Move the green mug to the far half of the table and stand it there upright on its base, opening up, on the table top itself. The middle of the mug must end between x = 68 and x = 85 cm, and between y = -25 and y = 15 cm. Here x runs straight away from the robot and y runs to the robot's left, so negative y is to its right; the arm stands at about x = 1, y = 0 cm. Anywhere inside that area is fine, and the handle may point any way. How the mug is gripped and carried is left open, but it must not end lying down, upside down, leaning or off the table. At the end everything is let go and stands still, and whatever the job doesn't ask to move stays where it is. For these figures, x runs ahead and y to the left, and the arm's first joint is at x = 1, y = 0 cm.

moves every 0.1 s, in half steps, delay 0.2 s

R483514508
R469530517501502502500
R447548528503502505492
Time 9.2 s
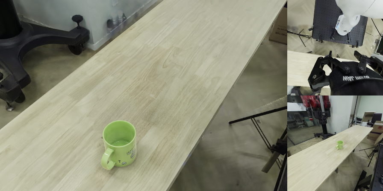C546 R565559326522596482464490407085e642488264

R433560535505504505492
R429564534505506505494
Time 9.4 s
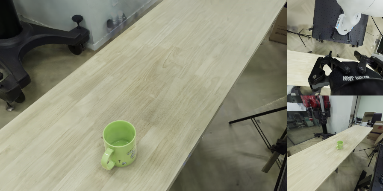C546 R564560327522596482464491407085e642488264

R427566535503506505494
R425564535503506505494
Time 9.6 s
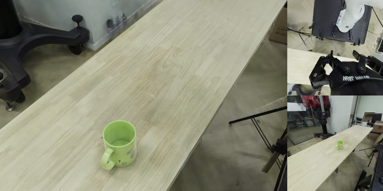C546 R559565330520597484464492407076e638485266

R425564536503508505500
R439550528503508505500
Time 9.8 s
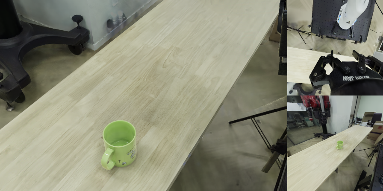C546 R554570333519597485464493407073e634483269

R441550528503508505494
R436550531503506505494
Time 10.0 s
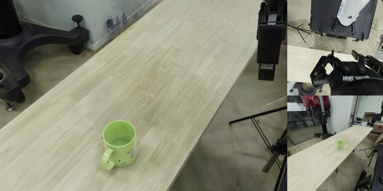C546 R549574335518597486463493407070e630480272

R429556536504506507500
R439544530503506505500
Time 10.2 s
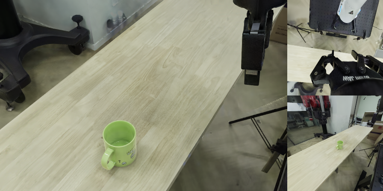C546 R546578337517598486462494408067e626479275

R436548531503506505494
R431548534503508505494
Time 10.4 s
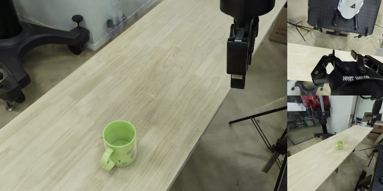C546 R541582339515598488462494408064e622477278

R424554540504508507500
R438542534503508505500
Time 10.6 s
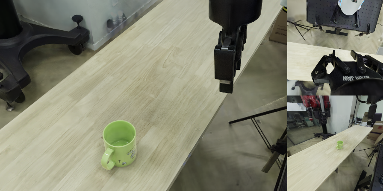C546 R538586341514598488461495408061e617476280

R435546535503506505494
R430550538503506505494
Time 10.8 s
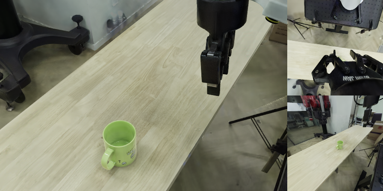C546 R534590343513599489460495408058e613476283

R423556542505508505500
R437546536503506505500
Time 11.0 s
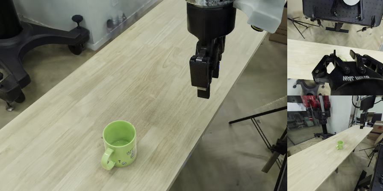C546 R530594345512599490460496409055e608475286

R435550537503506503494
R430552538503506505494
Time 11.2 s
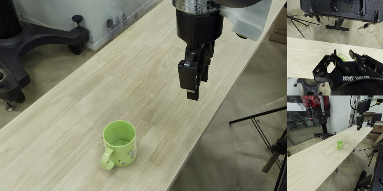C546 R526598347511599491459496409053e603475289

R423558542505508505500
R435548535503506505500
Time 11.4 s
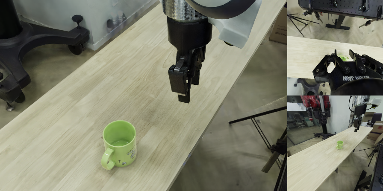C546 R522602349510599492459496409049e598475292

R435554535503506505500
R430556538505506505500
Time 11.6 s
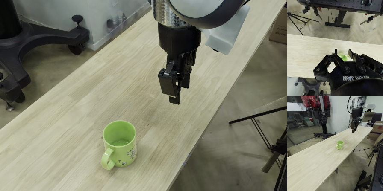C546 R518606351509599493458497409047e593476295

R426562541505506505500
R436550533505506505500
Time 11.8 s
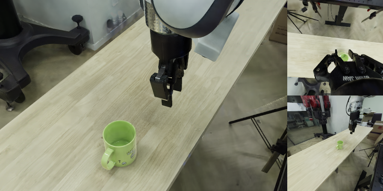C546 R515610353508599493457497410047e588477297

R433556535505506505500
R431560536505506505500
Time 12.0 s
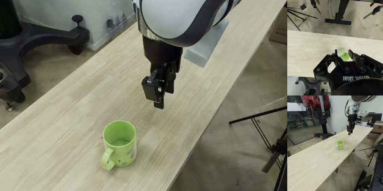C546 R512613355507600494457498410047e584479299

R427564537504508507500
R436554531505506505500
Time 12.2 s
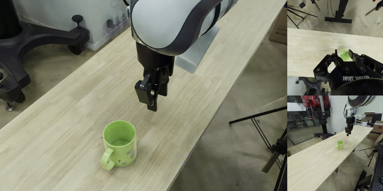C546 R507618357506600495456498410047e578481302

R441554530505506505500
R444548527503506505500
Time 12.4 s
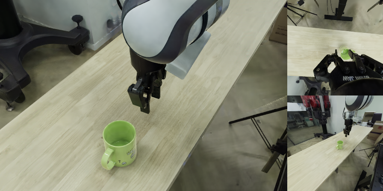C546 R504623360504600496455499411047e573483305

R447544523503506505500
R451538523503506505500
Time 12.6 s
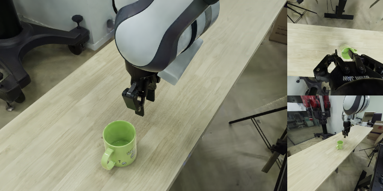C546 R501627361504600497454499411047e569486307

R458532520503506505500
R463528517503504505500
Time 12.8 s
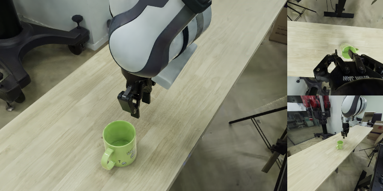C546 R499629362504600498454499411047e566487308

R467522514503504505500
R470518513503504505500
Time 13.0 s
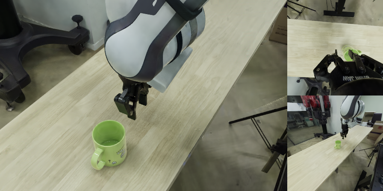C546 R496633363503600498453500412047e563490310

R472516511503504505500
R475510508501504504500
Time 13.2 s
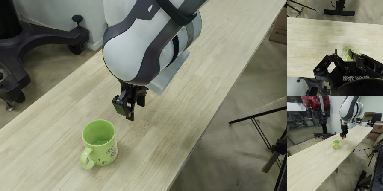C546 R495634364503600499453500412047e562491310

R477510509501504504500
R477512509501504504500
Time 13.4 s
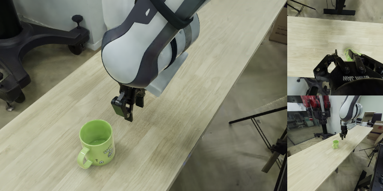C546 R494636365503600499453501412047e561492311

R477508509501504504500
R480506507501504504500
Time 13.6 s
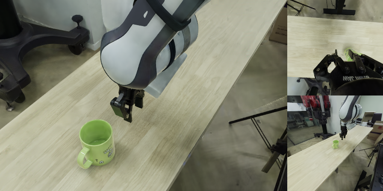C546 R494636365503600499453500412047e560492311

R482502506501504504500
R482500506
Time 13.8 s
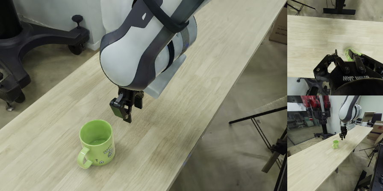C546 R493637365502600499453501412047e559493312

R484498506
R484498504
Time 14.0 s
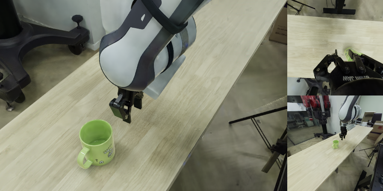C546 R493638365502600499453501412047e559493312

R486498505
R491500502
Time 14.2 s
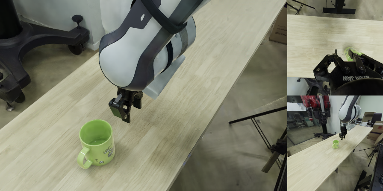C546 R493638365502600499453500412047e559493312

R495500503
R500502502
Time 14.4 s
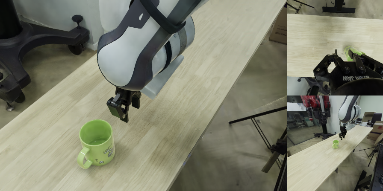C546 R491637365501600500452500412047e559493312

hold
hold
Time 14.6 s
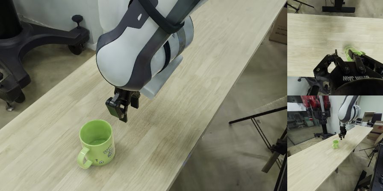C546 R491637366501600500451500413047e559494312

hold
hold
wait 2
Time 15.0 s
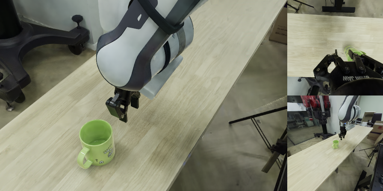C546 R491638366501600500451500413047e558494312

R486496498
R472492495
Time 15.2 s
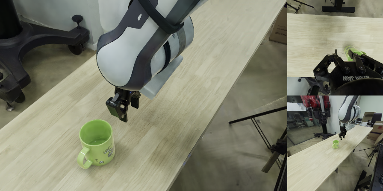C546 R491638366500600500451500413047e558494312

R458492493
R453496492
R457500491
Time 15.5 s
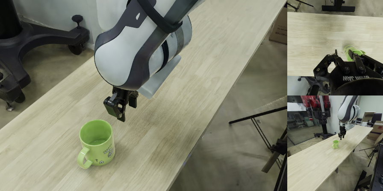C546 R489637366499600500451500413047e558494312

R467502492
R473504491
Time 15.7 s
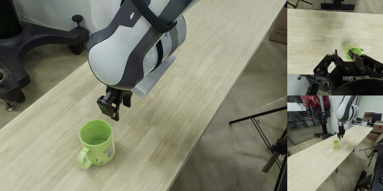C546 R486636366498600500451499413047e558494312

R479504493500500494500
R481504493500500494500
